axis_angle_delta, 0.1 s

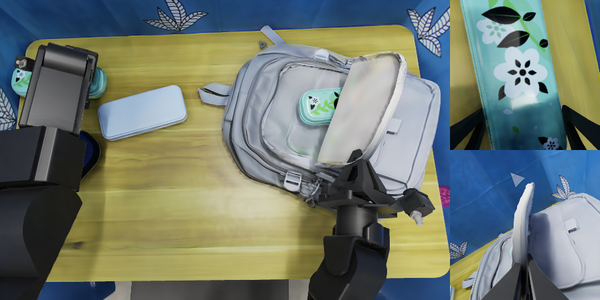R 437 -294 182, 96 -17 -20, -24 -88 -42, 5. L 632 295 27, 26 39 -88, 96 -17 21, 82. Camera 354 -90 644, 19 4 -98, 4 -100 -4

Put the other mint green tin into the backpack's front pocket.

right position: 0.0 0.0 0.0; rotation: -0.03 0.31 0.95 0.1; gripper: 0.0
left position: -0.1 0.0 0.5; rotation: 1.00 0.02 -0.03 0.5; gripper: 4.2
